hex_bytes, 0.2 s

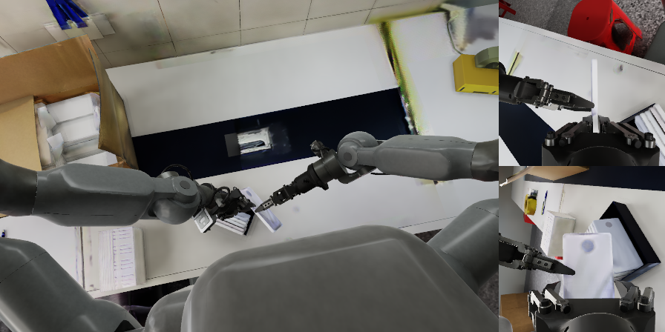R 38 905 144, -77 51 -39, 41 85 33, 85. L 9 885 144, 59 80 7, -64 52 -57, 10. Camera 1081, 0 96 28, 100 0 0

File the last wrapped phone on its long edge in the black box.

8027F37D480E80680500A800800800800800800FFF
